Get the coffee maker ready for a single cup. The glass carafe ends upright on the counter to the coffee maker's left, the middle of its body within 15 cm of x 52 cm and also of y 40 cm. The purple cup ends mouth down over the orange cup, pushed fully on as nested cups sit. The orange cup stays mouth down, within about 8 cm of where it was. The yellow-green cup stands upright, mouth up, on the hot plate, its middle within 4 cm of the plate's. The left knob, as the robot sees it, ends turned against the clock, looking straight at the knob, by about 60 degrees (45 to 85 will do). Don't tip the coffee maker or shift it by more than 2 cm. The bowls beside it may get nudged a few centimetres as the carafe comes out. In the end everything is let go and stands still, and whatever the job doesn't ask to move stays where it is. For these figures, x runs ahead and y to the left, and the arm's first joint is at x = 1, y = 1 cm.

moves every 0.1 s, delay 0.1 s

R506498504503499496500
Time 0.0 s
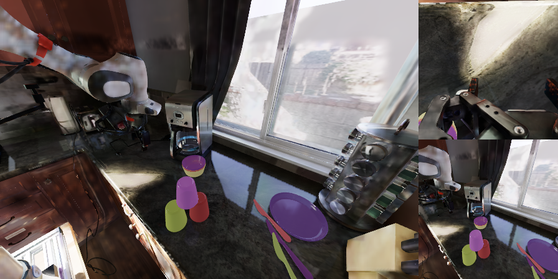C529 R424582380480597511429478567087e385476273

R512497507505498492500
R520494512509497487500
R526493514511496482500
R529491514513495479500
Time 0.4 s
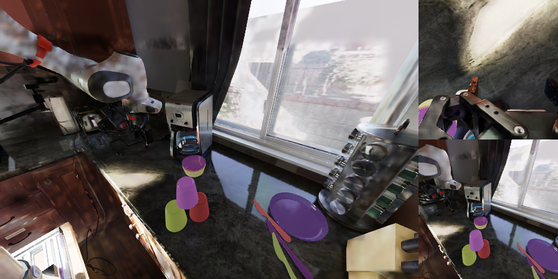C529 R428582384487598516427480565087e384476273

R531489513514495477500
R531488512515494477500
R529488510514494478500
R522490505510495482500
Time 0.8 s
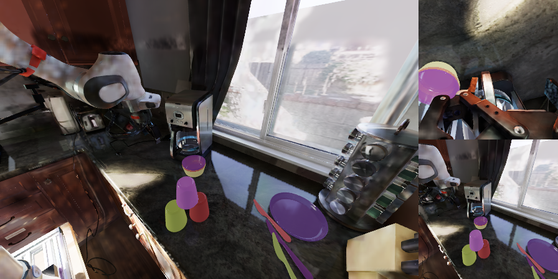C529 R437579390507595530421486560087e383476272

R519492503508496485500
R516492503507497487500
R515492503507497488500
R513493502506497489500
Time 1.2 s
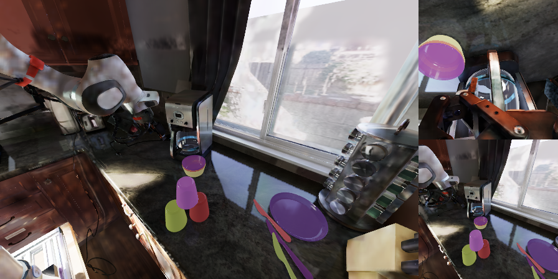C529 R443577393519590539418492557087e381476272

R510495500505498491500
R508496500504498492500
R508496500504498492500
R508496501504498492500
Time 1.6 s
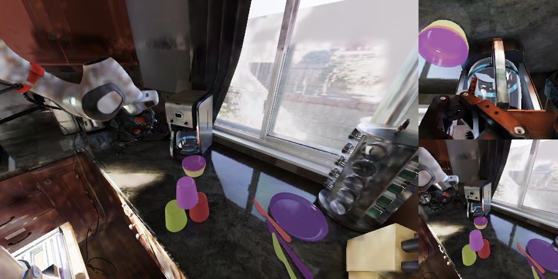C529 R446576395525586544416496555087e381476272

R508496502503499493500
R505497501502500495500
R503498500501500497500
hold
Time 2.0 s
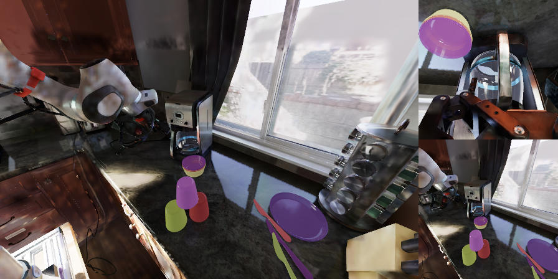C529 R448575395529584546415499553087e380476273

hold
hold
R503503503498501500465
R504508507495502503465
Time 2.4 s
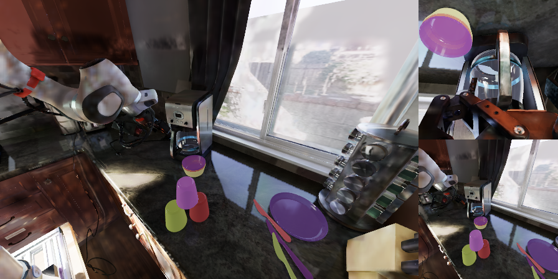C529 R448575395529584547415500553086e380476273

R506513515491504506467
R509517522487504509477
R512517527488504509487
R514516529490503507500
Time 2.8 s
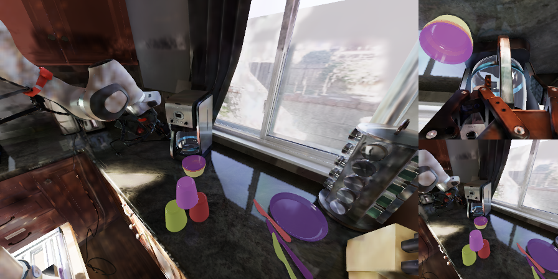C529 R449578397527588540417500555054e383476277

R514515526492503506500
R512513522493502505500
R508508516494502504500
R507505514496501503500
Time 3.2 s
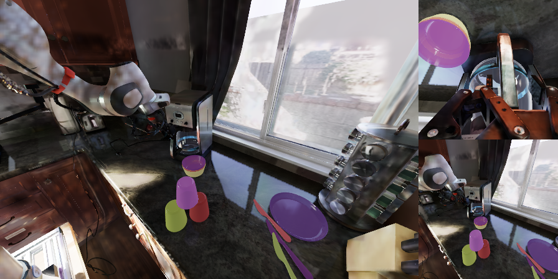C529 R452583404523591534418500557052e390477286

R506503511497501502500
R506503510
R506504509
R506504509
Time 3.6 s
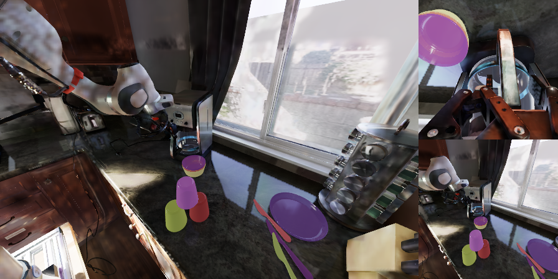C529 R454584406522592533418499557052e394477289

R505503509
R504502507
R503501505
R502500503
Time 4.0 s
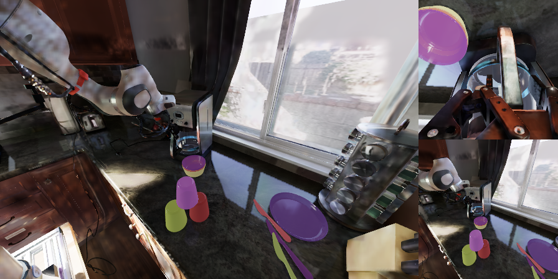C529 R455585408522592532418499557052e395478291

R501499502
hold
hold
hold
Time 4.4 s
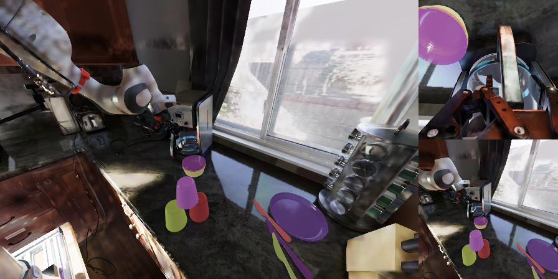C529 R456585409522593531418500558052e396478292

hold
hold
hold
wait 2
R500500500500500500460
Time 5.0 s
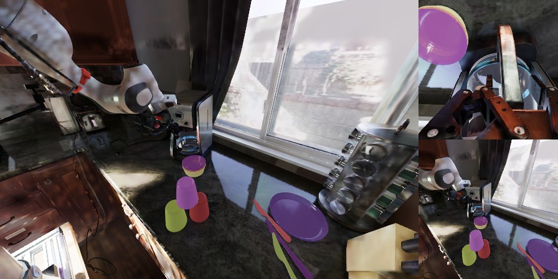C529 R456585409521593530419500558052e396478292

R500500500500500500460
R500500500500500500460
R500500500500500500460
R500500500500500500470
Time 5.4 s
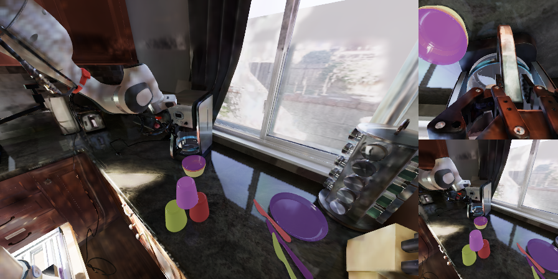C529 R456585409521593530419500558027e396478292

R500500500500500500475
R500500500500500500475
R500500500500500500475
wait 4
R498498495
R496495491
R489495478
R483494466
R476494453
R471493445
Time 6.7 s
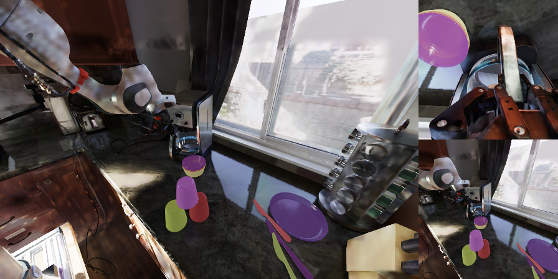C529 R455585406521593530419500558024e394478290

R474492452
R470491454
R466490457502498499490
R470489465503498499490
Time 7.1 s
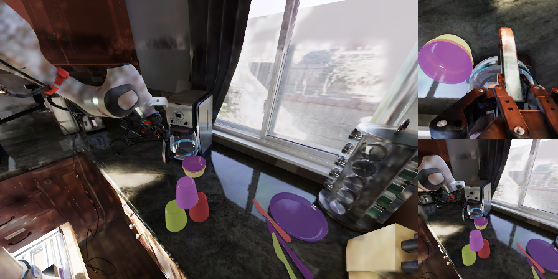C529 R448586395521594528420501559024e386476282

R464488470503499499490
R459487474503499499490
R454487477504500499490
R448486485504501500490
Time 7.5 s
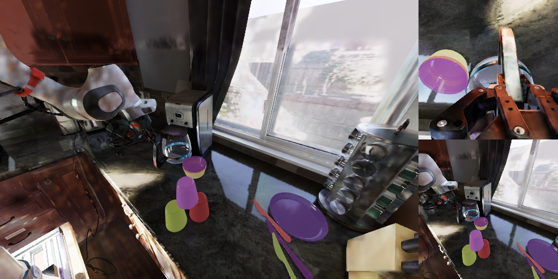C529 R439586387522594527419502559024e379476274

R445486491504501500490
R445486496504502500490
R457487498504502500490
R460489506504502500490
